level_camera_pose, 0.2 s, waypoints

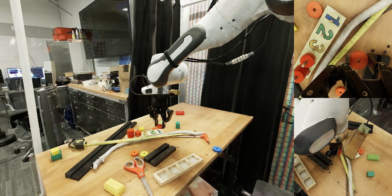R 54 314 695, -1 100 2, 79 2 -61, 35. Camera 406, -1 24 97, 100 4 0
R513578424499600502579502439035

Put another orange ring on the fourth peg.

R506579427501600500569499427016
